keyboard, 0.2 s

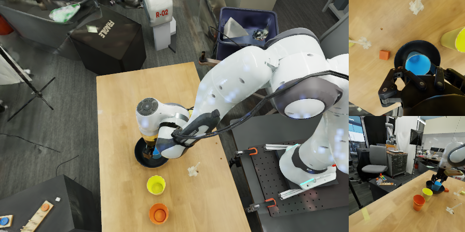R -86 920 370, 0 100 -1, -42 -1 -91, 77. Camera 1006, 0 86 50, 100 0 0

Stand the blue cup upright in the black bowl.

> f3 x40
